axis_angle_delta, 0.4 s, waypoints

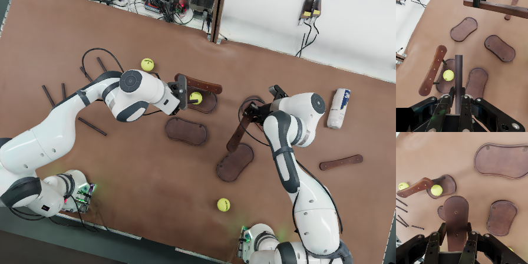R 553 -247 320, -15 43 -89, -32 -87 -37, 41. L 525 55 374, 9 -34 -94, -95 -31 2, 14. Camera 367 -64 1436, 6 1 -100, 28 -96 1

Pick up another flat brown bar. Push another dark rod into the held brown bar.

right position: 0.9 13.0 6.6; rotation: 0.48 -0.34 0.81 27.1; gripper: 0.1
left position: 1.2 -0.9 0.2; rotation: 0.86 -0.52 0.00 1.6; gripper: 0.0
